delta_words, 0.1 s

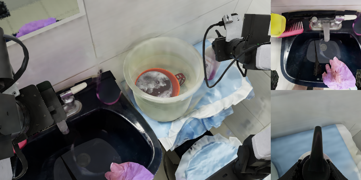R 271 646 543, -19 66 72, 97 0 25, 30. L -196 404 173, -25 89 39, 86 2 51, 94. Camera 825, 0 87 50, 100 0 0

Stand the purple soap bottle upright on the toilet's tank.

R left 3 ccw 2 close 29 L right 0
